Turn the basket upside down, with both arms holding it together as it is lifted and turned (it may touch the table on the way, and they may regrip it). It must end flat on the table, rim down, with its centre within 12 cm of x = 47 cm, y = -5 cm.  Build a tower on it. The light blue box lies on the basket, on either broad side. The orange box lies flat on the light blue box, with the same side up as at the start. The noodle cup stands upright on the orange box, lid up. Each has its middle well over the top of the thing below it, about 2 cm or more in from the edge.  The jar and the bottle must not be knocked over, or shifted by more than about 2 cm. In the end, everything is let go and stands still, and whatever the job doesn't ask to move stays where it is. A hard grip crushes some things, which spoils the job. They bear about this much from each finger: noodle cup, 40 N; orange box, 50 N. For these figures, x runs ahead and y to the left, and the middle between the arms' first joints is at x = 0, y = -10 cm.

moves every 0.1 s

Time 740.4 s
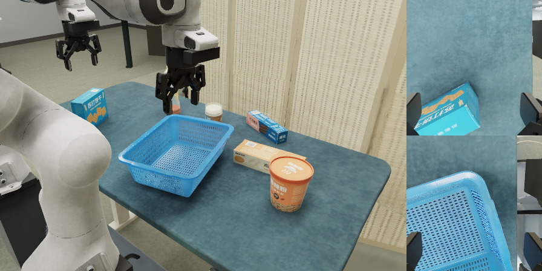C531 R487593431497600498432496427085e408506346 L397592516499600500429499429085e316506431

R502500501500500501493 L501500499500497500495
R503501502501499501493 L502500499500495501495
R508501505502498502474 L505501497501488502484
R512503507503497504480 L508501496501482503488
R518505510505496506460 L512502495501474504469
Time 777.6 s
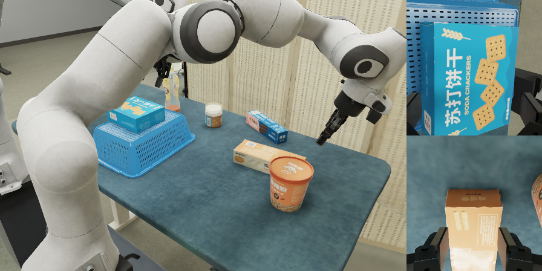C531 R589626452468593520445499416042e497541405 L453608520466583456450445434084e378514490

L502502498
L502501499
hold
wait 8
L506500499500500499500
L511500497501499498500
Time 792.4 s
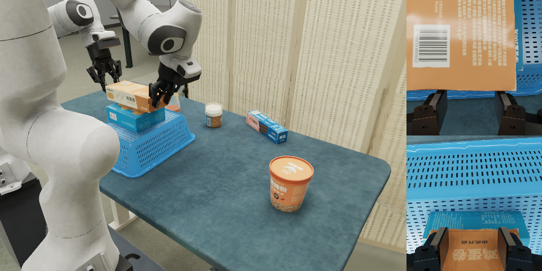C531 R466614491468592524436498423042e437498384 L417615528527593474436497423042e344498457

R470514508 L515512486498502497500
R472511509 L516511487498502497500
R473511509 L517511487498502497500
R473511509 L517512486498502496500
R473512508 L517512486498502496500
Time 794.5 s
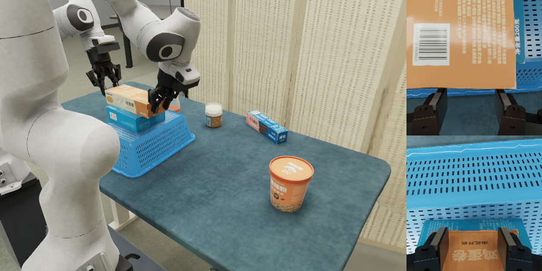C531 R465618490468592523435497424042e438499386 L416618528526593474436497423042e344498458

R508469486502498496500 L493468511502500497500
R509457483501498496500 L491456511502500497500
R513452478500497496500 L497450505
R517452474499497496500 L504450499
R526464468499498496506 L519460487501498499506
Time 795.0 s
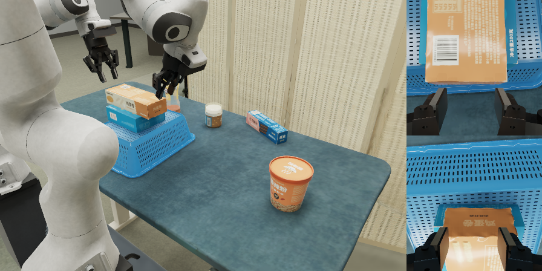C531 R470605489468591526435499424042e435498379 L415606530528593475435499424042e341498453

R532476464498498496506 L532471478501498500506
R540489460497498496512 L547484467501498500512
R544498458497496496506 L558492460500499500506
R547503457498495496511 L565496457500498499511
R547504458498495496505 L569497458500497497506
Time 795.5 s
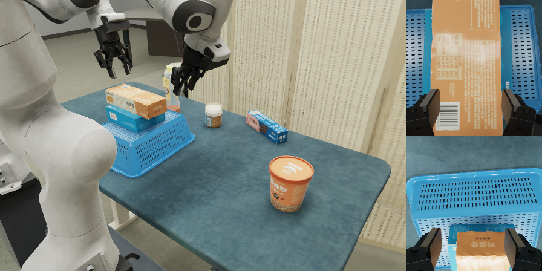C531 R488597476469591527434500425056e435498373 L432598516526594476435499424056e340498448

R547504459498495496511 L570498460500497497511
R546503460497494497506 L570499461499497496506
R547505462497494497511 L572501462498497497510
R548507463497494497506 L573503463497497497505
R549510464496494497508 L575506462497497497507
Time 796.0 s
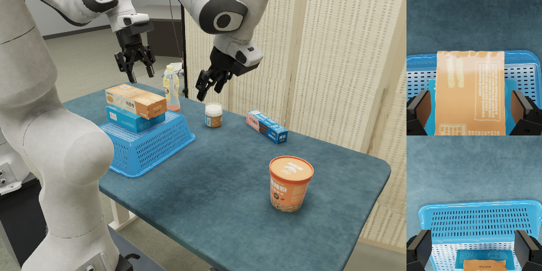C531 R504596463470591528434501424069e437498372 L452597501526594479436500423069e344498449

R549513465496494498500 L575508462497497497500
R549516465496494498500 L575511462497497497500
R549518466496494498500 L574513462497497497500
R549520465495494498500 L574515463498497498500
R549520465495494498500 L574516463498498498500
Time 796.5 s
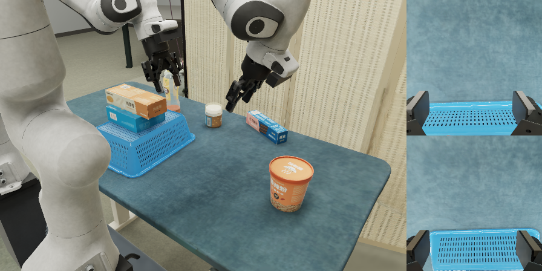C531 R526599449470591528435502424072e446499378 L477600483528594479438501421072e356499458

R549520466496494499500 L574517463498498498500
R549520466496493499500 L575518462498498498500
R549520466496494499500 L575518462498497498500
R549519467496494499500 L576518460497497498500
R548519468497494500500 L576518460497498498500
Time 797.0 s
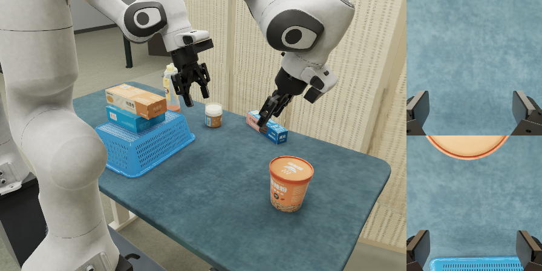C531 R543604437471592526437502423072e456502384 L498604469528594480439501421072e371504468

R547518469497494500500 L575518460497498498500
R546517471498495500500 L574518462498498499500
R546517473498495500500 L574518463498497499500
R546516474499495501500 L573518463498497499500
R546516475499495501500 L571519463
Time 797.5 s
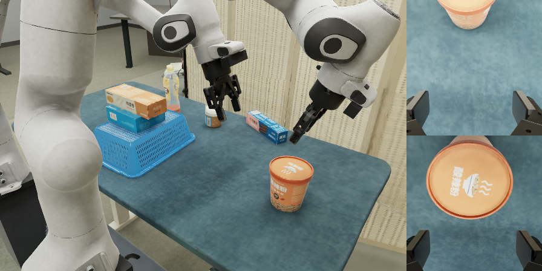C531 R563609423471593523439500421072e470508389 L523608451530593478441500420072e391516471

R544516477500496501500 L567518465
R542516478500496501500 L564517467
R535514482500496501500 L556515473
R530511486500496501500 L549514478
R519508493500497501500 L535511487
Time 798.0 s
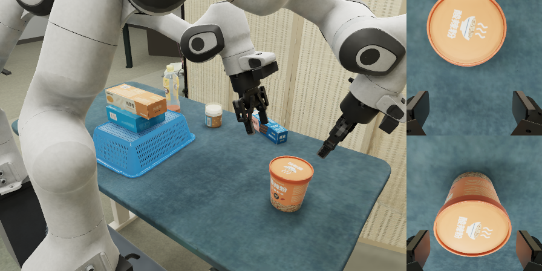C531 R577613414470593522440500420072e482516391 L540612440529593477441499419072e406530468

R510505499500497500500 L524508494
R503503502 L515506498
R499502503501497500500 L510504500
R497501502 L507503499
R497502502 L507503498
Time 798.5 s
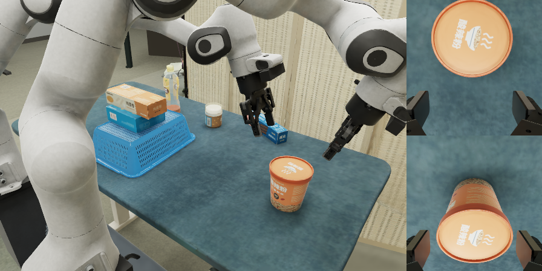C531 R579613414470593521441499419072e484518392 L544613439530593477441499419072e409535467

R497502502 L506504497
R498502502 L505504497
R498502502 L503504499
R499502500 L501502501
hold
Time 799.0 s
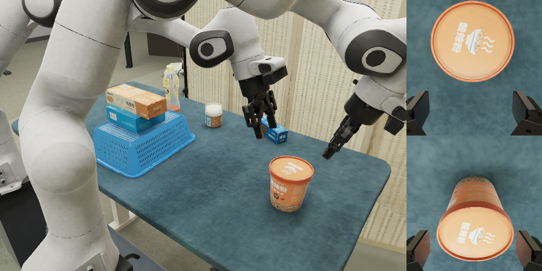C531 R579614415469593522442500418072e484518392 L545615438530593478442499419072e410536466

R500501498 L500498502
L499498501
L499498500
L498499500
L498499500
L498499500
L498499500
L498499500
L498499500
L498499500
L498499500
L498499500
L498499500
L498499500
R499504500 L498504499
R498508500 L498508498
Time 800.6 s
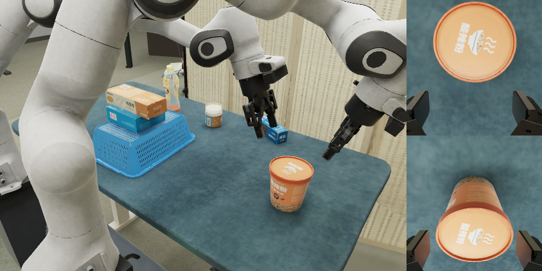C531 R578614415469593522442500418072e484518392 L545614439530593478442500419072e410536466

R497519500 L499520497
R496530500 L501530496
R496542501 L504542496
R496549502 L508551496
R498541503 L509545497
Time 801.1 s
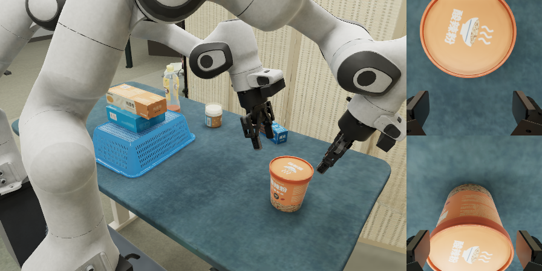C531 R577623414469593521442499418072e485520392 L544622437528593478442498419072e411538466

R499541504 L510546497
R500540505 L511546497
R501532505 L511537497501500497500
R500533505 L512538496502500497500
R500534505 L513540496502500497500
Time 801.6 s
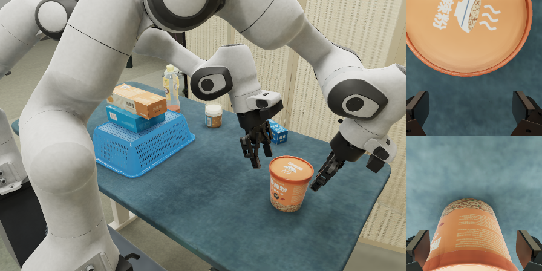C531 R575639415468593520443498418072e489524395 L544639437528593477442498418072e415546466

R497530506 L516536495502500497500
R495527507 L520532494501500497500
R492517509 L524522492501500497500
R490509511 L527513491501500497500
R490503511 L526507491501500496500
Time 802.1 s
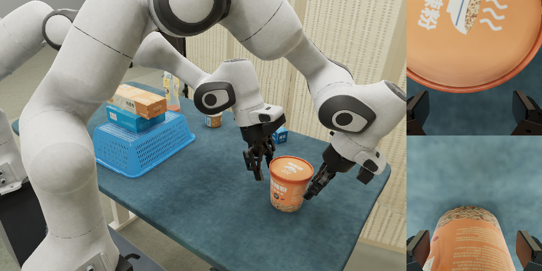C531 R572647417468592520443498418072e490526396 L547647434529593477442498419072e418552464

R490499512502501500500 L523503491501500497500
R489497511 L519502493
R489495511 L516502494500500498500
R488494511502501501500 L515502494500499497500
R487493512 L515501493500499496500
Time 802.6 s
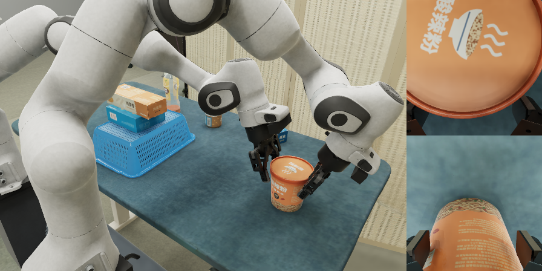C531 R570648419467592521443498418072e490526397 L550645432530592477442499419072e419556462

R485491513503501502500 L515497490499500496500
R482489514503501503500 L517493487499499495500
R482480513503501503500 L516485487499499495500
R481472514503501503500 L516477485499500495500
R480467513503501503500 L515472484499500495500
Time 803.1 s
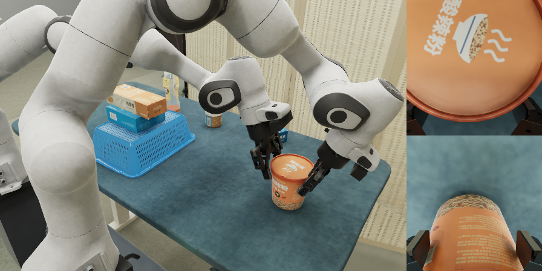C531 R570646420467592522444499417072e489524396 L552644432531592477442499418072e419556462

R478464512502501504500 L513468483499500496500
R477471511502501505500 L511475483499500496500
R476480511501501505500 L509483483499501497500
R476487511500500505500 L509491483498501497500
R476492511500500505500 L509495483498500497500
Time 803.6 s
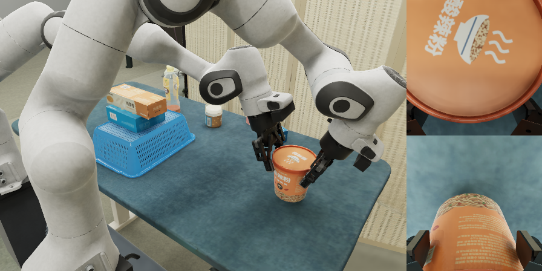C531 R570639420468592524443502418072e486521395 L552637432532592477442500418072e418552462

R476493511500500505500 L509496483498500497500
R477493511500500505500 L510496483498500496500
R477492512500500505500 L510496483498500496500
R477492512500500505500 L510495483498500496500
R473488514500500505500 L507491486498500496500
R470484516500500505500 L504487488498500496500
R460472523500500505500 L495476494498500496500
R451462530500500505500 L487465501498500496500
R439449538500499505500 L477452508498500496500
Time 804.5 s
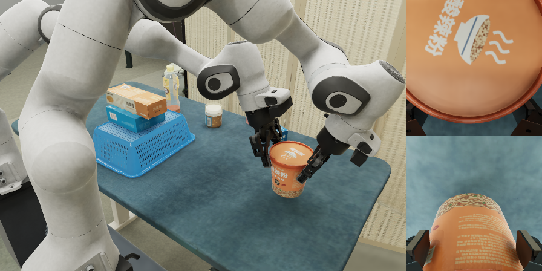C531 R568635423469592524442502418072e483518394 L550633435531592479442501418072e416548463

R444456533499499505500 L481459503497500496500
R437451534499499506500 L476455503496501495500
R432449535499500506500 L472452503495501495500
R440462528499500506500 L481464497495501495500
R436457532500500506500 L478459500495501495500
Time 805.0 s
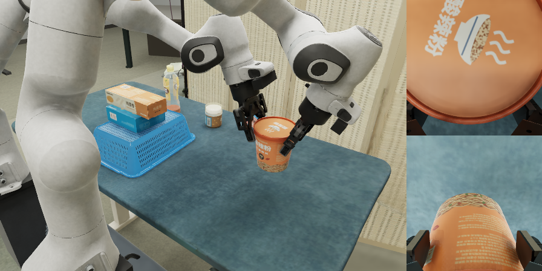C531 R557620432469592524443502418072e471509391 L539618444531593480443501418072e405530468

R432454535500499506500 L474457503495502494500
R440464529499499506500 L483466497495502494500
R435460533499499505500 L478462501496501494500
R435463533499499505500 L478465501496501495500
R432465534499500505500 L476467502496502495500
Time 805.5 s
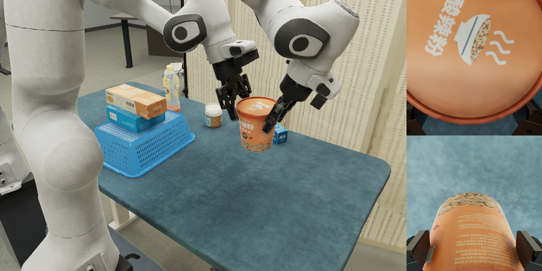C531 R545608440469592524443502418072e461504387 L528606452531593480443501418072e394518470

R431467534499500505500 L475468503496502495500
R429469534499499505500 L473471503495502495500
R429471534499499505500 L472473503495502495500
R428473534499499504500 L472474503496502496500
R440479526499499504500 L483480496496502496500
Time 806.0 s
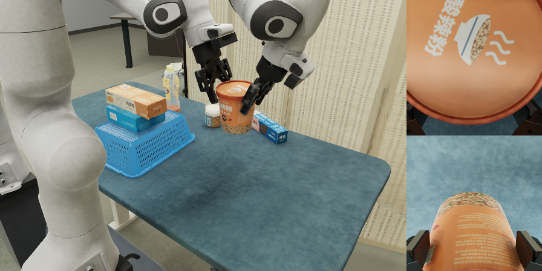C531 R531599450468592524442501418072e451500383 L514598462531593479443501418072e380509470

R441479526498499504500 L484480495496502496500
R441478526499499503500 L484479496496502495500
R437477530498499503500 L480478500496502495500
R444480526499499503500 L487481495496502495500
R442478527499499503500 L485479497497502495500
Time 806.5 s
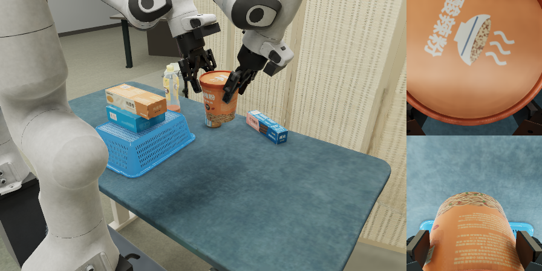C531 R520594457468592524443501418072e445499380 L503593469531593480444501417072e370503466

R441477527 L484478497496503495500
R437476530 L480476500496503495500
R445479525 L488480496497503496500
R443479527 L486480498497503496500
R441479528 L484480499497503495500
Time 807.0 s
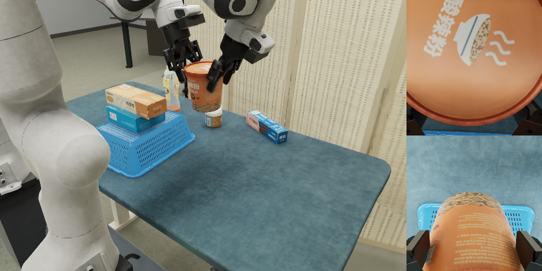C531 R510589464468592523443500418072e440498377 L492588476530593479444500417072e361500461

R437478531 L480479502496503495500
R445481526500500503500 L488482497497503495500
R443482528501500503500 L486483499497503495500
R441484529501500503500 L484484500497503495500
R436485533501501503500 L480484504497503495500
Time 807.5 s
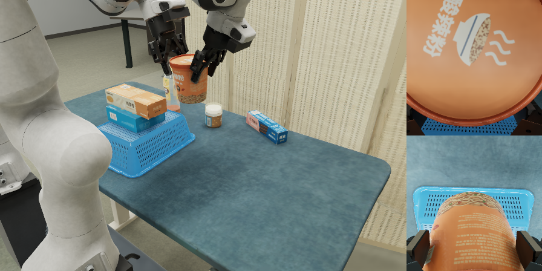C531 R500586471468592521443499418072e437498375 L482584483530593479444500417072e354498457

R445487528502501503500 L488486499497503495500
R443488530502500503500 L487487501497503494500
R442489531503500503500 L485488502497503494500
R437489534503501503500 L481488506497504494500
R445490529503501503500 L489489501497504494500
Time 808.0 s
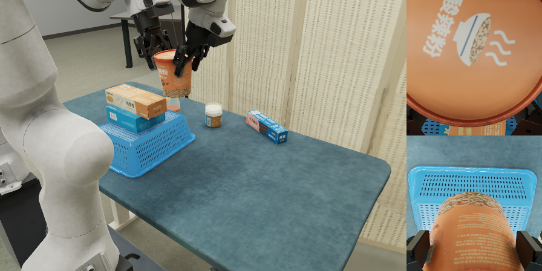C531 R486584480468593520443499418072e434498375 L468583492529593479444499417072e346498452

R444489530503501503500 L487489501497503494500
R443489530503500503500 L486488502497503494500
R438489533503501503500 L481488505497503494500
R446489528503501503500 L489489500497503494500
R444489529503501503500 L487489501497503494500
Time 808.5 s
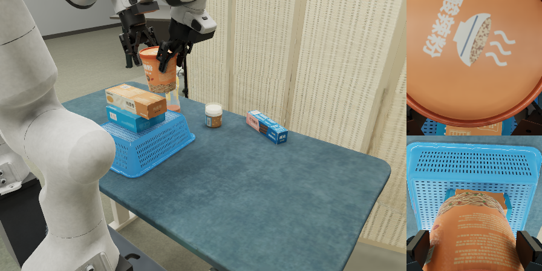C531 R475583487468593521443499418072e433498376 L457582499529594480444499417072e341498449

R443489530503501503500 L486489502496503494500
R440489533503501503500 L483489506496504494500
R436491536503501502500 L479492509497504494500
R435494538502501503500 L478494511497503494500
R443495533502501503500 L486495506498502495500
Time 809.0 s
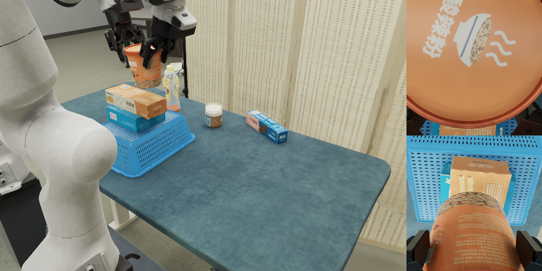C531 R461583496470593522443501418072e431498377 L443582508529593478443498418072e336498446

R446500532502500504500 L489499505498502495500
R448505532502501504500 L490503506499502495500
R455504528502501505500 L498502502499502495500
R457507527501501505500 L499505501499502496500
R459509525501501505500 L502507500499502496500
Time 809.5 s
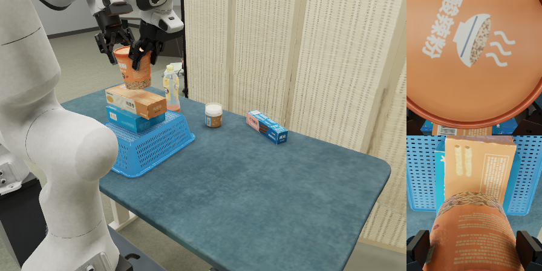C531 R452586502470593521444500417072e431498379 L434586513530592476443497418072e334499445

R464506523501501504500 L506504497500502496500
R467508521502502504500 L509507496500502496500
R470509519502502504500 L512508495500503496500
R472509518502502504500 L514507494500503496500
R474508517502502504500 L515507493500503496500
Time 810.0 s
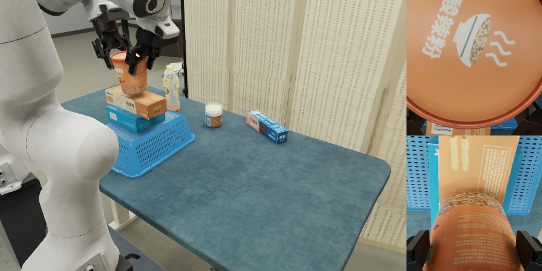C531 R449591503469593520444500417072e432498382 L431590515530593476443497418072e334499445

R475507516502502504500 L517506492500503496500
R477507516502502503500 L518506492499503496500
R478506516502502503500 L519505492499503496500
R479506516502502503500 L520505492499503496500
R480506515502502503500 L520505492499503496500
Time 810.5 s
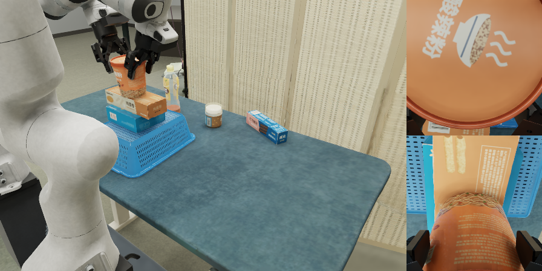C531 R448594503469593520444499417072e432498383 L430593515529593477443497418072e334499445

R480504515502502503500 L521503491499503496500
R481502515502501503500 L521501491499503496500
R481501515502501503500 L521500491499503496500
R481501515502501503500 L521500491499503496500
R481501515502501503500 L521499491499503496500
R481500515502501503500 L521499491499503496500
R481500515502501503500 L521499491499503496500
R481500515502501503500 L521499491499503496500
R482500514502501503500 L520499492499503496500
R484500513502501503500 L519499493499503496500
R488500511502502503500 L516499496499503496500
R492499509502502502500 L513499499500503497500
R497498506 L508499503500503497500
R503498503501502501500 L504499507501502497500
R510496499 L497498512501502497500
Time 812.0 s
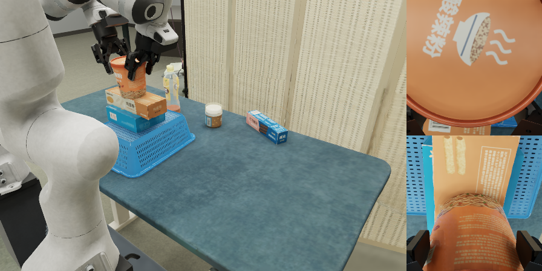C531 R448595503469593520444499417072e433498383 L430594516529593477443498418072e334499446

R516494495 L492496516502502498500
R524490489501502500500 L483492522
R530486483 L476488526
R535477475 L468479529
R538470469 L464471531
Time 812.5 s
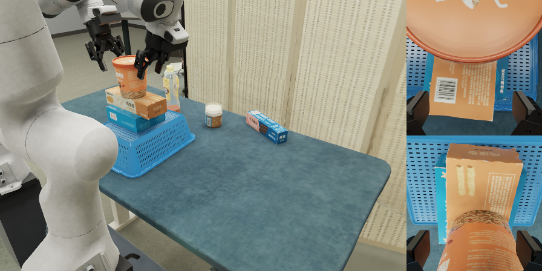C531 R458592500469593522442499419072e433498381 L422592523529593478443498418072e333499446

R539465467 L463463531
R538462467 L464460530
R533465471 L470463526
R527470476 L476468522
R517481484 L487479515
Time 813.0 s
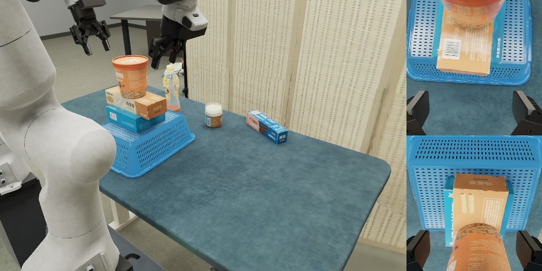C531 R470581490469592523441500419072e431498374 L409581532530593478444499417072e330499443

R509489490 L495487510
R503495494 L499493506
R502497495 L501495504
R502497496 L501495505
R502497496 L501495505
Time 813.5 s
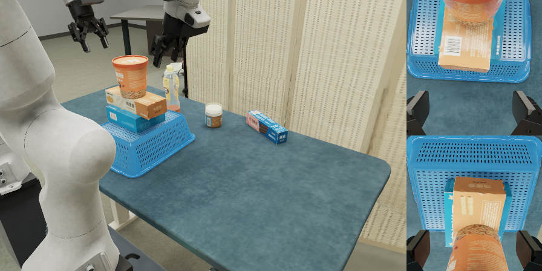C531 R471579489469592523441500419072e431498373 L408579533530593478443499418072e330499443

R502497497 L501496505
R501497498 L500497504
R501498499 L500499503
L501501502
L502502502
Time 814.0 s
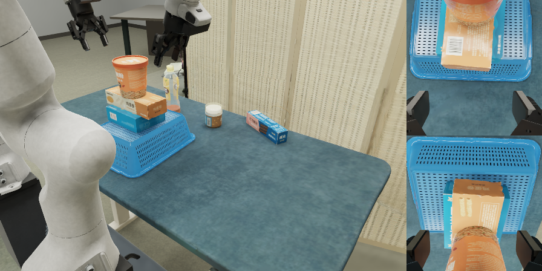C531 R472579488469593522442500419072e431498373 L407578533531593479442501419072e330499444

L502502501
L502502501
L502501501
hold
hold
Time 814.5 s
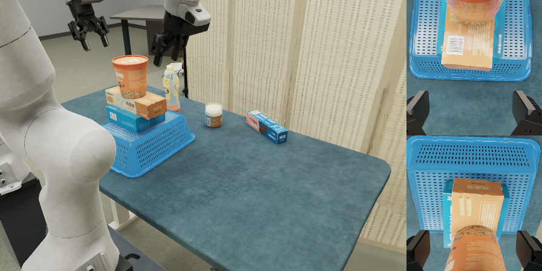C531 R472579488469593522442500418072e431498373 L408579534530593478442500419072e331499444

hold
hold
hold
hold
hold
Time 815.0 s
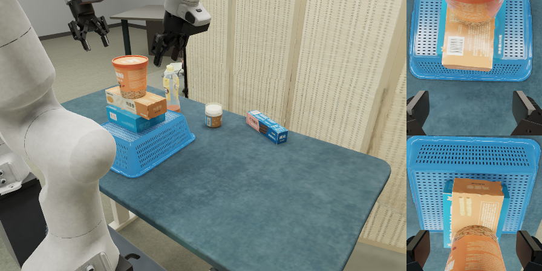C531 R472579488469593522442500418072e431498373 L408579534530593478442500419072e331499445

hold
hold
hold
hold
hold
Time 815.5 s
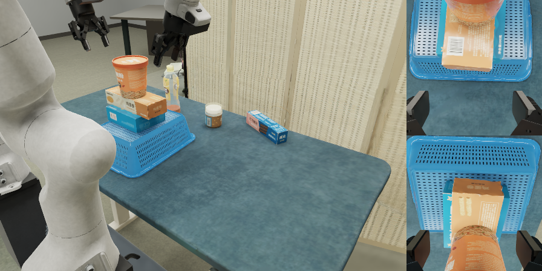C531 R472579488469593522442500418072e431498373 L408579534530593478441500419072e331499445

hold
hold
hold
hold
hold
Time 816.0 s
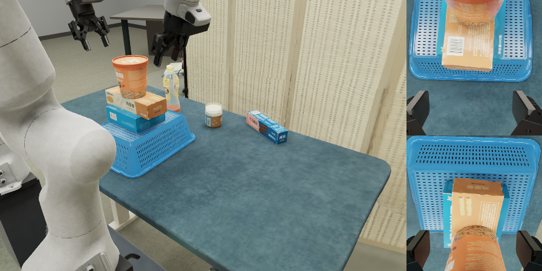C531 R472579488469593522442500418072e431498373 L408579534530593478441500419072e331499445

done
